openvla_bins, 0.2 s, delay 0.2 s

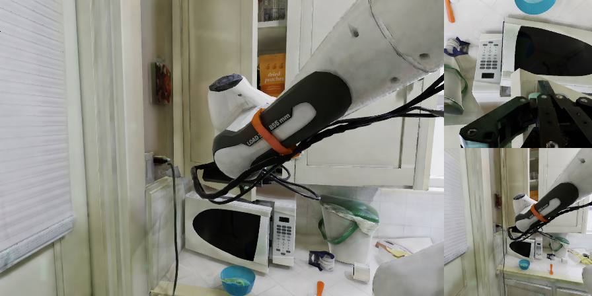R 61 119 698, 16 72 67, -96 -5 29, 0. Camera 568, 1 -99 -11

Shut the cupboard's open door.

145 126 144 130 128 127 0
